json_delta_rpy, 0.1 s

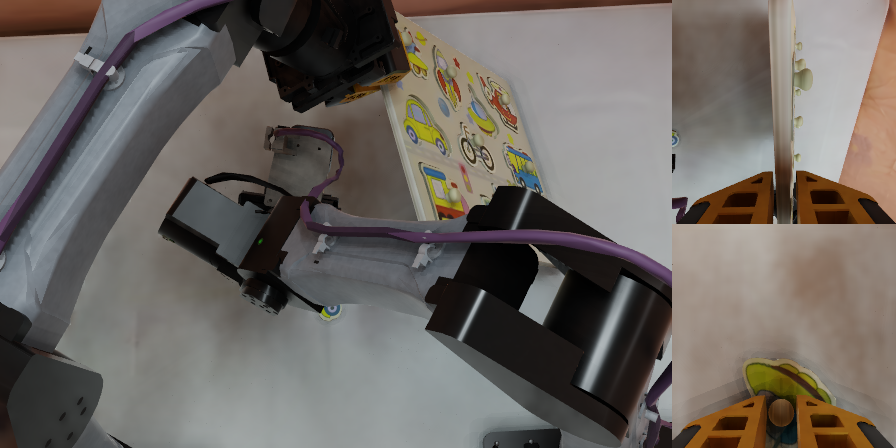R 280 34 17, 62 -14 -77, -21 -98 0, 11. L 305 -40 241, 11 -54 -84, 15 -82 55, 7. Camera -5 15 810, 31 -2 -95, -6 -100 0

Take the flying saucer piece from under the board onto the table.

{"right": {"position": {"x": 0.1, "y": -1.9, "z": 2.1}, "rotation": {"roll": -0.5, "pitch": 0.0, "yaw": 0.0}, "grip": 0.07}, "left": {"grip": 0.02}}
